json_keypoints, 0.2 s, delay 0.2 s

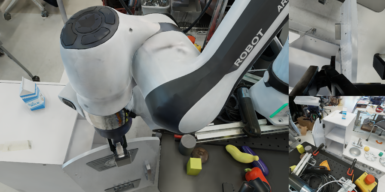R 435 262 44, -1 -1 -100, -43 90 0, 67. Camera 344 459 543, 9 -57 -82, -99 -15 0
{"arm": {"points": [436.4, 263.5, 164.4, 453.7, 223.3, 44.6, 416.2, 301.3, 44.2]}}

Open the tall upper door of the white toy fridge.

{"arm": {"points": [444.9, 264.4, 260.0, 468.3, 215.5, 140.0, 421.3, 313.4, 140.1]}}
